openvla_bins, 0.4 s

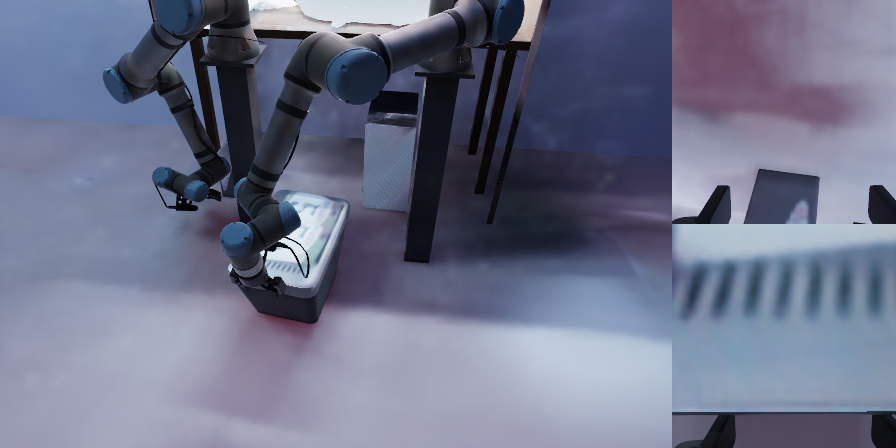R -206 191 1366, 9 51 86, 96 17 -20, 87. L -512 -103 1972, 31 23 92, -95 -3 32, 88. Camera 1230, 0 -78 -63

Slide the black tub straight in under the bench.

160 97 168 149 119 115 255 128 128 128 128 128 128 255
